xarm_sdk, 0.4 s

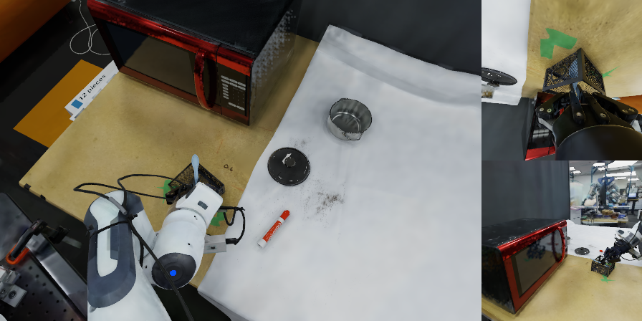R 515 -23 51, 54 49 -68, -70 71 -4, 13. Camera 347 -321 830, 34 29 -89, 65 -76 0
arm.set_servo_cartesian([514.5, -23.1, 50.9, -176.6, 46.9, -132.8])
arm.set_gripper_position(123)

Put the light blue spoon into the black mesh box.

arm.set_servo_cartesian([513.5, -23.0, 49.9, -176.0, 46.8, -131.9])
arm.set_gripper_position(44)
